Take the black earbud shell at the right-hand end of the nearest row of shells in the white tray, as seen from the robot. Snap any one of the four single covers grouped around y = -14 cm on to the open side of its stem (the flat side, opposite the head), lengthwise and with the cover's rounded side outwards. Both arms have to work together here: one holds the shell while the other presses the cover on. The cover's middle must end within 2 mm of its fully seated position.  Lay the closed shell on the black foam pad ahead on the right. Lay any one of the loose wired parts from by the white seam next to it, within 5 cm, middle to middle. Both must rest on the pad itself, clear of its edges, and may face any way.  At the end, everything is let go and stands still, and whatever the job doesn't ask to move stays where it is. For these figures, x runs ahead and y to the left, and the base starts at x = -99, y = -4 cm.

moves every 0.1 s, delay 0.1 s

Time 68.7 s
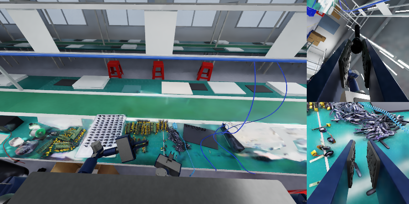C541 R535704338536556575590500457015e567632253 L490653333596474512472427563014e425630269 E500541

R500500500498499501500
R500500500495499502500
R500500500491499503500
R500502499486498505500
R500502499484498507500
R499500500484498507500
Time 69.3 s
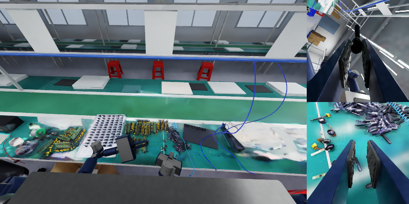C541 R534704337530570565591499459015e571633254 L490653333596474512472427563014e425630269 E500541

R499500500484497507500
R498500500485497507500
R499500500485497506500
R498500500485496506500
R497500501485493505500
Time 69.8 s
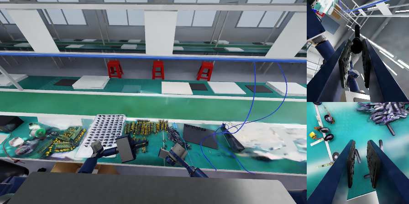C541 R534705337517589542593499464015e576632260 L490653333596474512472427563014e425630269 E500541

R498500501486490504500
R498500502487490504500
R499501501487490503500
R498500502487490503500
R498500502487490504500
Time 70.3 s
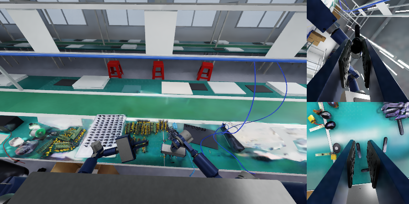C541 R533707337506598519598498482015e578629271 L490653333596474512472427563014e425630269 E500541

R498502502489490503500
R498504502490490502500
R498505502493493502500
R498505503497496501500
R499504502
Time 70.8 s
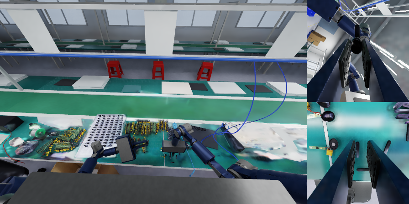C541 R533710337501600501600499497015e577623281 L490653333596474512472427563014e425630269 E500541

R499503501
R499501502
R499500502
R499499502
R499499502
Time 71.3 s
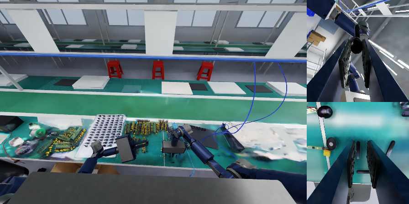C541 R533712337501600500600499498015e576623281 L490653333596474512472427563014e425630269 E500541

R499499502
R499498501
hold
hold
hold
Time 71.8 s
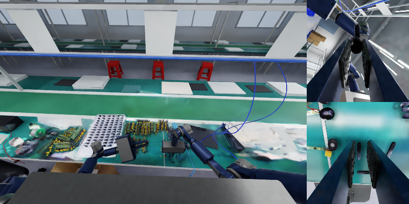C541 R533711337501600501600499498015e576623281 L490653333596474512472427563014e425630269 E500541

hold
R499501500
R499502500
R498502501
R497504500499501501500
R498504500
R500503500
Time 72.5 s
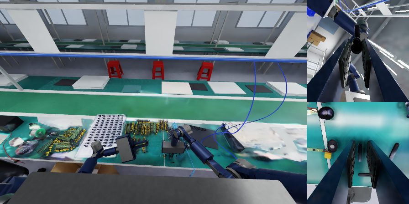C541 R532713337500600500600500498015e575622281 L490653333596474512472427563014e425630269 E500541

R500502500
R499502500
hold
R500501500
hold
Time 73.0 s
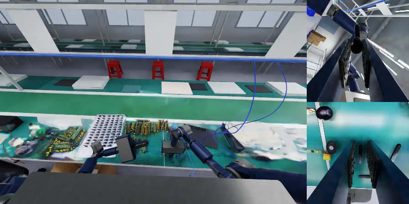C541 R532714337500600500600500497015e575622282 L490653333596474512472427563014e425630269 E500541

hold
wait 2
R499499501501499500491
R499500501501499500491
R498499501
R499501498
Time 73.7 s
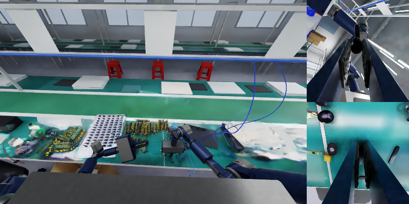C541 R532714338500600501600500498005e575622282 L490653333596474512472427563014e425630269 E500541

hold
hold
R500500500500500500507
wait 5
R500501500
R500502499
hold
R500501500
hold
hold
hold
hold
R500499500
R500498500
R500496500499501501500
R500493500
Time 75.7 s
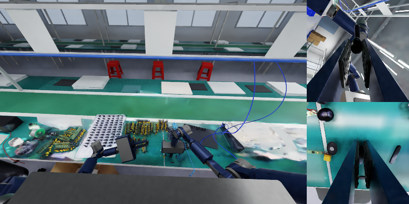C541 R532714337500600500600500498005e575622281 L490653333596474512472427563014e425630269 E500541

R500493500498501503500
R499495500498501504500
R500496500496503506500
R498496500494504509500
R499497500494504510500
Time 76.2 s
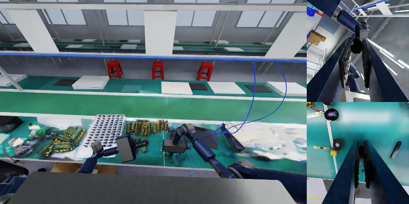C541 R531711337491599495599509494005e577623282 L490653333596474512472427563014e425630269 E500541

R499497500494504510500
R499497500494504509500
R498497500494505509500
R498497500493505510500
R499497500493504510500
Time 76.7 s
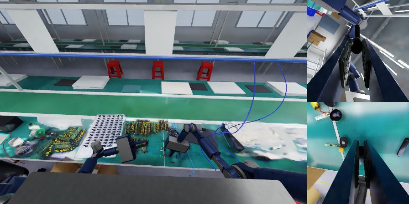C541 R530710337471595486595526485005e581622284 L490653333596474512472427563014e425630269 E500541

R499497500494504509500
R498497500494504509500
R498497500494504509500
R499498500494504509500
R499498500495503508500
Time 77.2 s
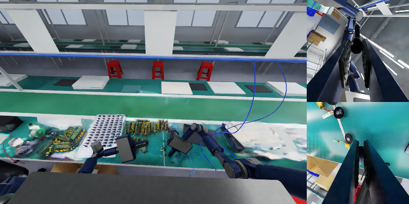C541 R529709336454586478588541474005e583619288 L490653333596474512472427563014e425630269 E500541

R500498500496503506500
R500498500498502503500
R500499500499501502500
hold
hold
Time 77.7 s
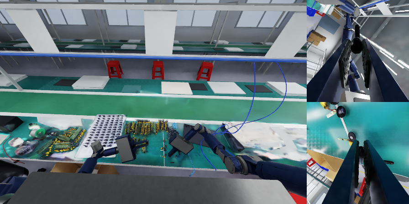C541 R529708336446580475583547469005e584617291 L490653333596474512472427563014e425630269 E500541

hold
hold
R499499500499501501500
R499498500498501503500
R499497501497502505500
R498496501495503507500
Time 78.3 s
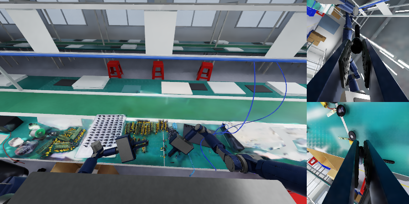C541 R529708336443578474581548467005e584616293 L490653333596474512472427563014e426630269 E500541

R497496501494504508500
R496494502494504509500
R497497502494504510500
R497498501494504509500
R497497501494504509500
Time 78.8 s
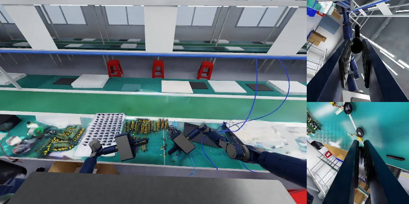C541 R531701334430565472570557456005e591610297 L494649331596474511473427562014e432632264 E500541

R497496501494504509500 L500495500
R495495501495504509500 L499493500
R494493501495504508500 L499493499
R494492501495503508500e503509502 L499491500e513509492
R494493502496503507500e502513502 L500493500
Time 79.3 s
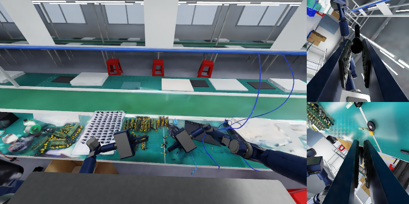C541 R526688335418550472557562446005e590606300 L491640332596474511472427562014e434629262 E500541

R495494501496502506500 L500494499
R495494500496501505500 L499493500e510508495
R497498501498501503500 L500496500
R498497500 L500494500
R498499500 L500495500
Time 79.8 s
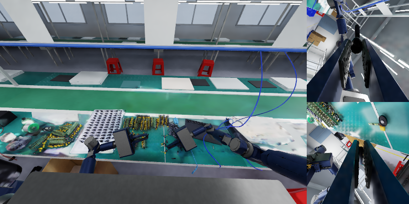C541 R527685335413542472550564441005e593610300 L493639331596473511472427562014e439632260 E500541

L500496500
L500497500
hold
hold
hold
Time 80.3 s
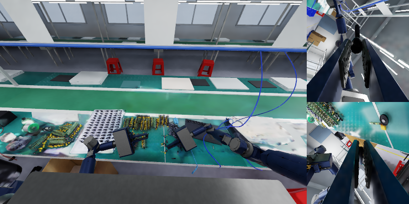C541 R526685335413541472550564441005e593609300 L493638331596474512472427562014e439632260 E500541

hold
R498496500
R496491501
R491481502
R487472502500501501500
R485468503
R485467503
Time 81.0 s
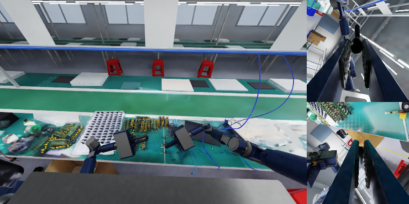C541 R520677336413540472548565441005e589603301 L491638331596473511472427563014e434628262 E500541

R486469503 L500505500
R493478503e477544458 L500509499e489492504
R491479503e468578436 L499509499e489492504
R482469499e468587433 L499505500
R477461490e465568444 L500505500
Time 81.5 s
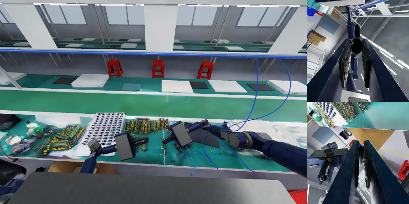C541 R518670340412540473548564440005e591598303 L494643331596474512472427563014e435628262 E500541

R483460492e467540461 L500505499
R487464498e476517480 L500504500
R486469502 L500503500
R484469502
R485474501
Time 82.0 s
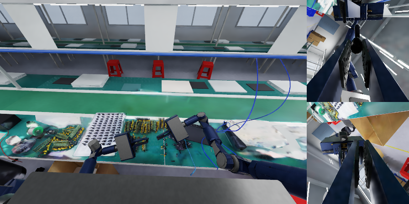C541 R508652339412540473548564440005e579613290 L494645331596474512472427563014e434628263 E500541

R486480501
R487491498
R488499497
R490502497
R492503497
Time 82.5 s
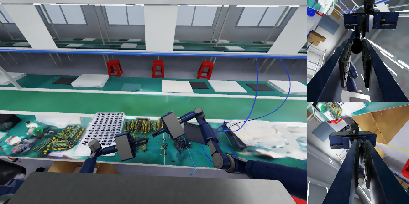C541 R501645339412540473548565441005e574612290 L494645331596474512472427563014e434628263 E500541

R495502498
R497501499
hold
hold
hold
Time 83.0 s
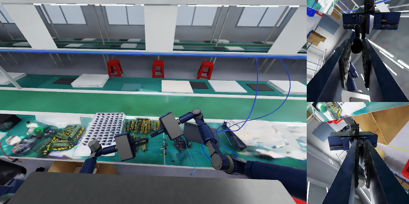C541 R499646339412540473548565441005e573613289 L494645331596474512472427563014e434628263 E500541

hold
R499501499
R497502498499500500500
R497501497
R497501497
R497502497
R497502498
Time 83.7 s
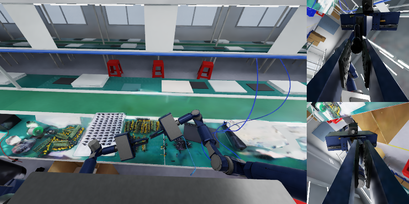C541 R498647337412539472548564440005e572613288 L494645331596474512472427563014e434628263 E500541

R497501498
R497501497499500499500
R498501498
hold
hold
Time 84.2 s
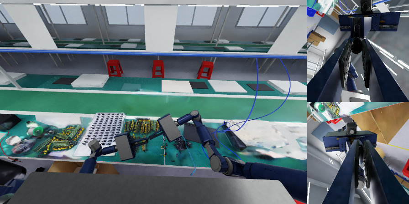C541 R496648336413540472549563440005e571613287 L494645331596474512472427563014e434628263 E500541

hold
R499500501501500500500
R497500501
R498500500
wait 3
R499499500502500500500
R498499500
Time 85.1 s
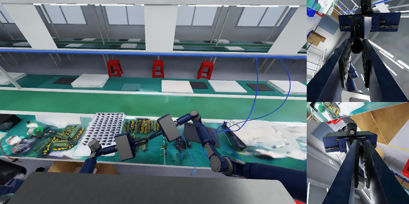C541 R496648336413541472549564440005e571613287 L494645331596474512472427563014e434629263 E500541

R497501500
R496501499
R498500500
R498501500
R496501499
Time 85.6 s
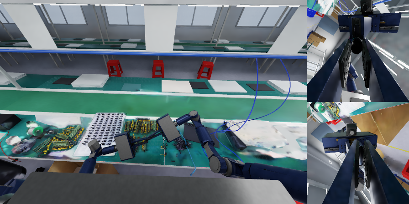C541 R495649336413541473549564441005e570614287 L494645331596474513472427562014e434629263 E500541

R497500499
R500499500
R502499501
R501499500
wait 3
R500499500501500501514
R500499500500500501507
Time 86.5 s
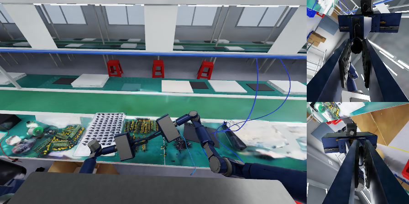C541 R494649336413541473549565441009e570614287 L493645331596474512472427562014e434629263 E500541

hold
hold
hold
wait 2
R499501501
R499501502
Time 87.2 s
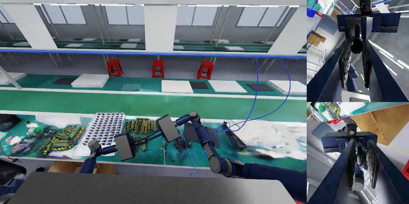C541 R494649336413540473548565441014e570614287 L493645331596474513472427562014e434629263 E500541

R499501502
R499501502
R500501502500500501492
R500500501500500501492
hold
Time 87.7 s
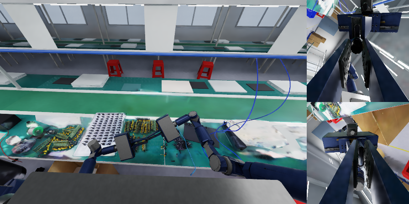C541 R494649337412539472548565441006e571613288 L493645332596474513472427562014e434629263 E500541

hold
hold
hold
R500500500500500500507
hold
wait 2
